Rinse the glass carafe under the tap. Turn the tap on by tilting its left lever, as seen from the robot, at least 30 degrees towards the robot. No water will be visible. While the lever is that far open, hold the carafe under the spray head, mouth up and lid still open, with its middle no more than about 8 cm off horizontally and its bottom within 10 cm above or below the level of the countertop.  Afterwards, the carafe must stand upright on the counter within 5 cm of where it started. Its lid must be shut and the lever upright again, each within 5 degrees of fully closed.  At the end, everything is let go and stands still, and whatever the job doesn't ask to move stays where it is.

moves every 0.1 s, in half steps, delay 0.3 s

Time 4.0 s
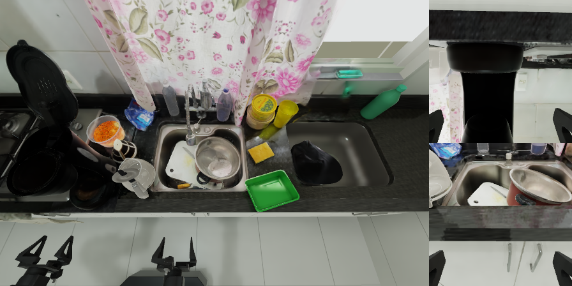C563 R465688242498532595600501501099e478703125 L353687242501533595400502500100e291639181

R500494500 L500496500
R500496500
hold
hold
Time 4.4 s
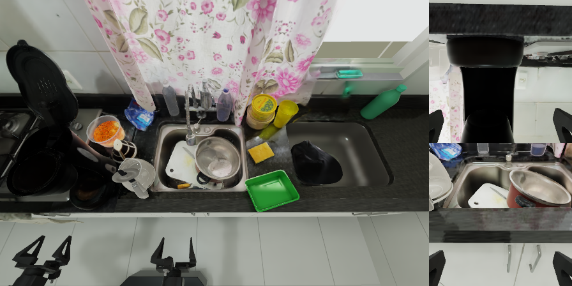C563 R465686241498533594600501501099e478701125 L353685242501532595400502500100e291637181

hold
hold
R486496512500496502500e506496514
R446494542498482504500e518494552
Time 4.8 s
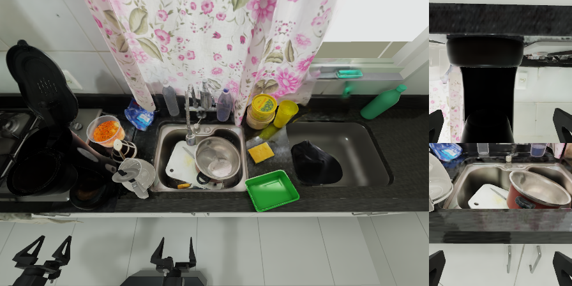C563 R465686242499532595600501501099e478701126 L353685242501532595400502500100e291637181

R396488578496466506500e532484604
R368474606494456502500e546470654
R364474606492454496500e550450672
R382488594486458488500e550434664
